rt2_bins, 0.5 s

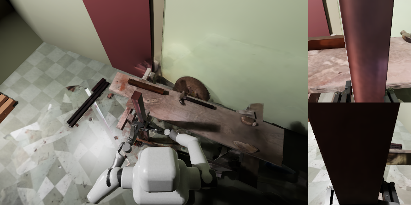R 406 147 -164, 35 91 -23, 93 -36 1, 58. L 401 132 76, 92 -38 -13, -38 -93 0, 41. Camera 64 20 1174, 40 1 -92, 0 -100 -1

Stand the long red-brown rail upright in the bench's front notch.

0 128 125 128 128 128 128 86 127 128 138 125 122 128 255
